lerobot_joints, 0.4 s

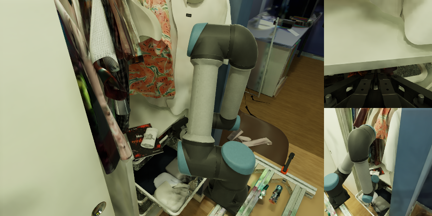R joints -240 -53 139 -54 -305 150, 437 -204 -53, 84 -31 -44, -27 -95 15, 1. Camera -105 535 846, 49 -60 -63, -77 -64 0
{"j1.pos": -239.9, "j2.pos": -52.5, "j3.pos": 139.4, "j4.pos": -54.1, "j5.pos": -305.2, "j6.pos": 150.4, "grip.pos": 2}

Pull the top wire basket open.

{"j1.pos": -240.0, "j2.pos": -52.6, "j3.pos": 140.2, "j4.pos": -53.8, "j5.pos": -304.8, "j6.pos": 149.6, "grip.pos": 0}
